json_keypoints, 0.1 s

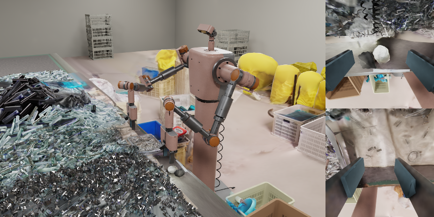R 510 -129 37, 1 4 -100, 0 -100 -4, 45. L 455 416 75, 1 0 -100, 4 -100 0, 78. Camera 952 1672 844, -33 -88 -34, -94 35 0
{"right": {"points": [509.2, -133.9, 156.6, 509.9, -96.5, 38.0, 509.9, -161.4, 35.3]}, "left": {"points": [453.7, 416.2, 195.0, 456.7, 367.0, 75.2, 453.2, 464.9, 74.9]}}

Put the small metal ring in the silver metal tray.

{"right": {"points": [508.5, -184.3, 145.8, 510.0, -149.5, 26.4, 508.4, -214.7, 25.2]}, "left": {"points": [453.6, 415.9, 195.0, 456.6, 366.7, 75.1, 453.2, 464.6, 74.9]}}
